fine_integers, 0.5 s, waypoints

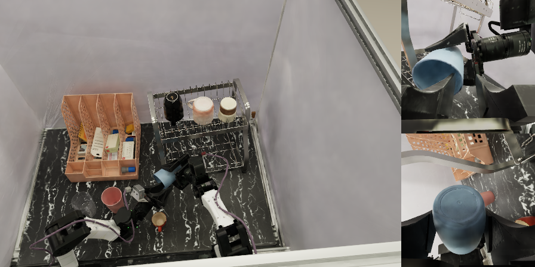R 330 -102 218, 65 60 -46, -35 -30 -89, 71. L 256 -93 239, 70 -64 30, -71 -63 30, 33. Camera -320 -183 1419, 57 -5 -82, -8 -100 0
32970,-10170,21782,-19057,8570,-4944,7093,25629,-9340,23919,14538,-3055,17523,3337

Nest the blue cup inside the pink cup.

32943,-10111,21531,-19123,8540,-4933,3029,25981,-9518,23583,14619,-3149,17480,3406
